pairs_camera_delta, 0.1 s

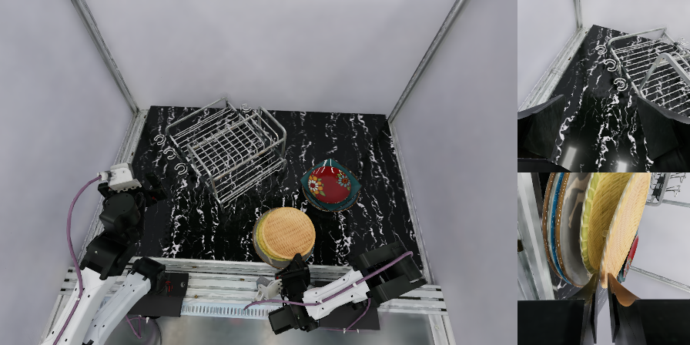R 121 277 905, -21 -51 83, -9 -84 -54, 7. L -333 25 801, -21 -75 63, 97 -23 5, 87. Camera 994, 1 -51 -86

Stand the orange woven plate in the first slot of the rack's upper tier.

R: position x=+2 y=+7 z=-21 rotation rx=-4.2 ry=+1.1 rz=-0.6 grip=-7 | L: position x=+0 y=+0 z=+0
